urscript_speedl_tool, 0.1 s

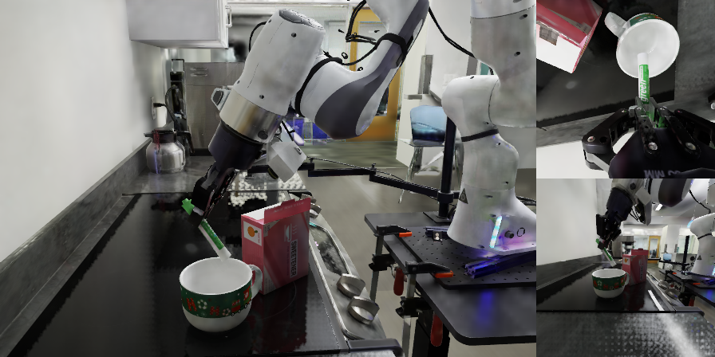R -115 241 591, -47 88 9, -24 -3 -97, 16. Camera 424, 0 29 96, 100 0 0

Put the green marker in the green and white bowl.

speedl(in_tool([0.025, 0.025, -0.003, 0.02, 0.04, -0.01]), a=5)
rq_move(255)
